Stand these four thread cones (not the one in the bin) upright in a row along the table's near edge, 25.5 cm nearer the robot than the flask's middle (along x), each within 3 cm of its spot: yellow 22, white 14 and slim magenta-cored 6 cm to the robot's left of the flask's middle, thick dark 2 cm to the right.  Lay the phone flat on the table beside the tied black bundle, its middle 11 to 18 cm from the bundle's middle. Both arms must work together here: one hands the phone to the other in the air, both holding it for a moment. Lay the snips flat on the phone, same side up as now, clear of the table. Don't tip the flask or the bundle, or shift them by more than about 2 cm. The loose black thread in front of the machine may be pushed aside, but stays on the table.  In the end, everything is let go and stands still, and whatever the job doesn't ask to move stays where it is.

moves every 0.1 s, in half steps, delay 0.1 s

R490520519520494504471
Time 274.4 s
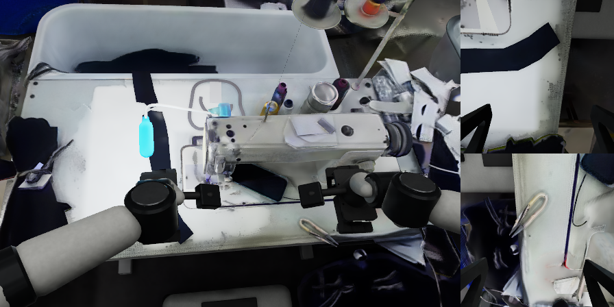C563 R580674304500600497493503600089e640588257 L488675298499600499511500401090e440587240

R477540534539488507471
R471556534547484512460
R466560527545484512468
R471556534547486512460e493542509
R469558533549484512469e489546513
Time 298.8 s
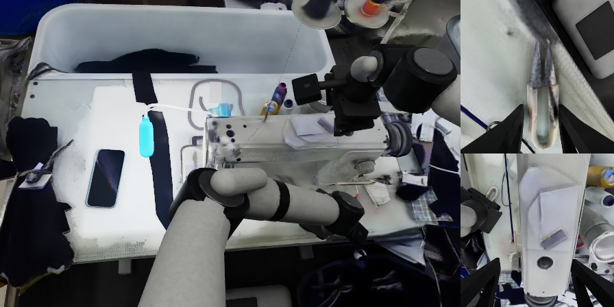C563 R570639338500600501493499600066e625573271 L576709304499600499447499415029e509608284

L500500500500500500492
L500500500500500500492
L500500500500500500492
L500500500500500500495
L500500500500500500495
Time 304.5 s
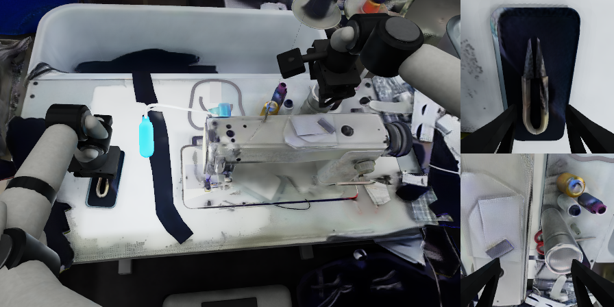C563 R565643359499600502484498599066e613581283 L450699329503600500600497496044e452610263

R446608562496480500500e412560546 L492414453e469414463
R450620546498482500500 L493414447e477402462
R458620526498484500500 L489422467
R466610519500486500500 L489432485504498504500
R477580508500490502500 L493472485
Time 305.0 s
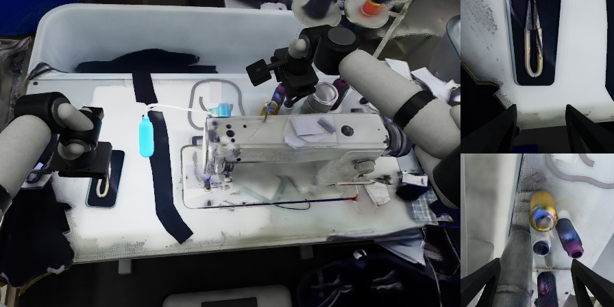C563 R555669373500600500469500595066e595595293 L450679321502600500600498496044e446593255

R486560501500492502500 L495500484e508470499
R494530499 L497506488e510476503
R500510502 L498496500
L501488510
hold
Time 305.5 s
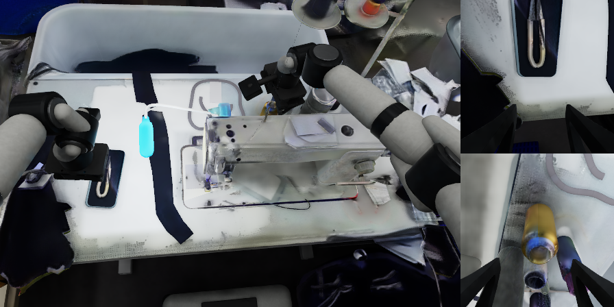C563 R553679373500600500464500593066e590602294 L450677319501600499600499496044e446588254

L498504496
L498504496
L500504496
L500502496
hold
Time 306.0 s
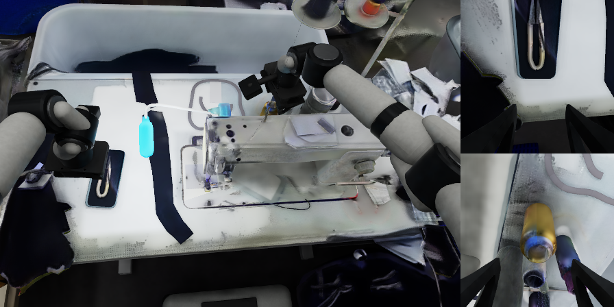C563 R553679374500600500464500593066e590602294 L450677319501600499600499496044e446588254

hold
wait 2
R498520502
R496536502
R494538495
R493534493
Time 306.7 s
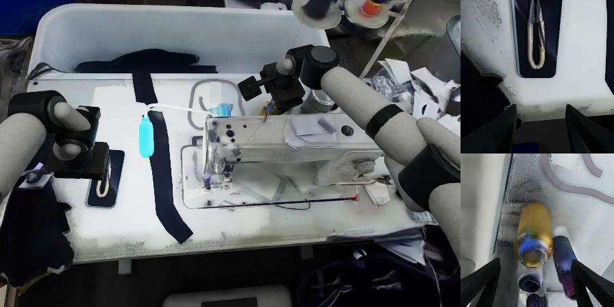C563 R553683374500600501464499593066e588603294 L450677319501600499600499496044e446588254

R496526500
R496524500
R496522496
R496518496
R498514498
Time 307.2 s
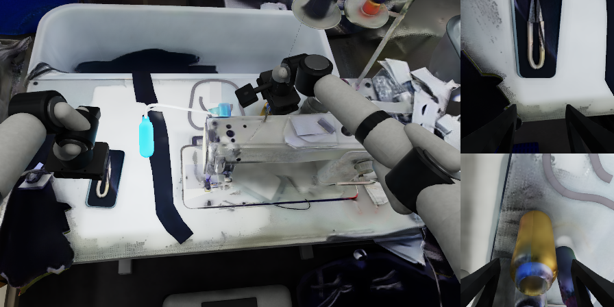C563 R552688374500600501464499593066e584606294 L450677319501600499600499496044e446588254

R500512498
R498514496
R500514498
R500514498
R498510498
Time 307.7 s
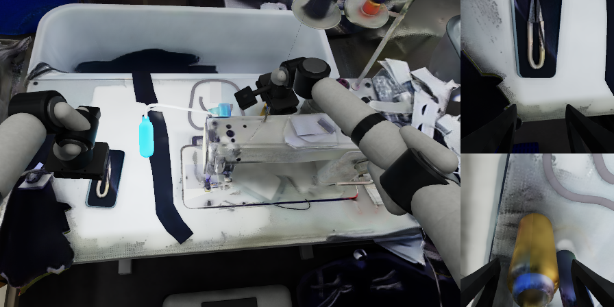C563 R552691374500600501464499593066e583607294 L450677319501600499600499496044e446588254

R498506498498500500460
R498502498500500500460
R500502496500500500460
R498502496498500500461
R500502498498502500461
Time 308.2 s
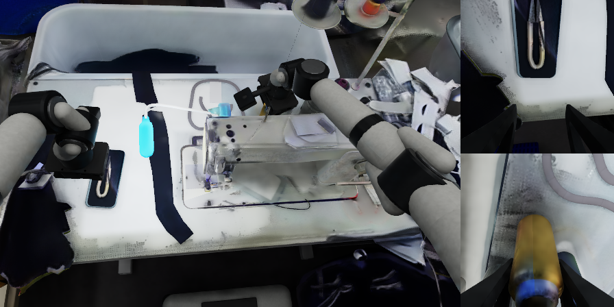C563 R552691374500600501464499593039e582608294 L450677319501600499600499496044e446588254

R500502498498502500461
hold
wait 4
R500476498
R500448498
R494412501502498500490
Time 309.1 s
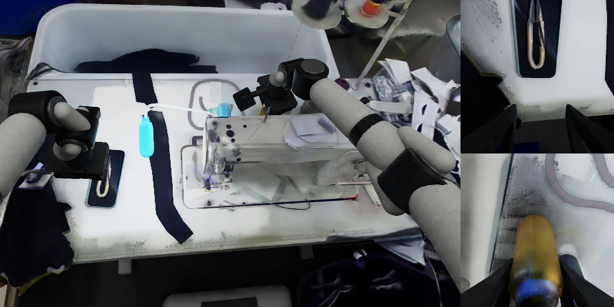C563 R551690373500600499464501593039e583606294 L450677319501600499600499496044e446588254

R491388509504500502490
R490370505504498504490
R490364497504498504490
R499358492506500503490
R501358488506500503490
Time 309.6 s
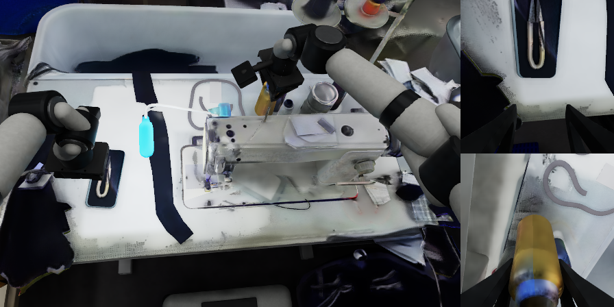C563 R546663371496600499462500593039e592594293 L450677319501600499600499496044e446588254

R502362476506498503490
R503366466506498503490
R503376446
R502384434504500500490e540410453
R500406412504498500490e541410443
